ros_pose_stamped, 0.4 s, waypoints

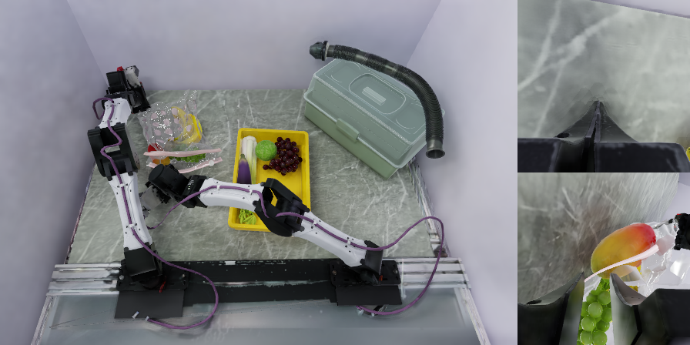R 331 301 44, 56 59 -58, 37 45 82, 26. L 645 414 22, 75 -11 -65, 7 -97 25, 0. Camera -206 22 942, 51 -2 -86, -2 -100 1
right_pose: {position: {x: 0.3309, y: 0.3007, z: 0.0438}, orientation: {x: 0.314, y: 0.831, z: 0.422, w: 0.180}}
right_gripper: {position: 0.0265}
left_pose: {position: {x: 0.6446, y: 0.4144, z: 0.0222}, orientation: {x: 0.905, y: 0.084, z: 0.404, w: 0.100}}
left_gripper: {position: 0.0000}

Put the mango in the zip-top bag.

right_pose: {position: {x: 0.3310, y: 0.3008, z: 0.0440}, orientation: {x: 0.314, y: 0.831, z: 0.422, w: 0.180}}
right_gripper: {position: 0.0270}
left_pose: {position: {x: 0.6508, y: 0.4153, z: 0.0339}, orientation: {x: 0.899, y: 0.080, z: 0.420, w: 0.097}}
